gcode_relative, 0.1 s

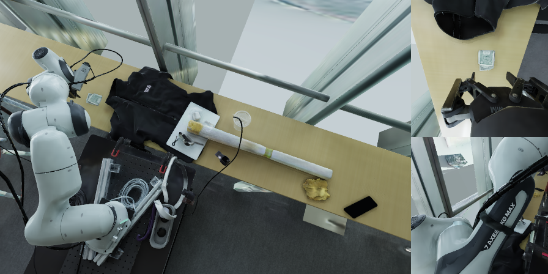R 531 504 112, -1 0 -100, -99 -11 1, 88. Camera 229 -366 1270, 25 9 -96, 36 -93 0

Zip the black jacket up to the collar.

G91 G1 X13.8 Y-32.1 Z-0.3 A-0.1 B0.2 C0.2 S88.0
